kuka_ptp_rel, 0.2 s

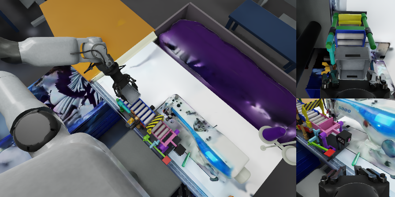R joints -4 -9 -107 132 36 14 18, 203 -197 123, 55 51 -66, 68 -74 0, 23. L joints 154 -2 -99 -113 148 -4 -55, 310 256 214, 5 -59 -80, 100 7 1, 68. Camera 137 -34 1086, 24 25 -94, 73 -69 0

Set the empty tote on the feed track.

R: GRIP(23.4)
L: PTP_REL {A1 0.83, A2 2.53, A3 0.84, A4 0.24, A5 0.40, A6 0.38, A7 1.44}
L: GRIP(26.9)
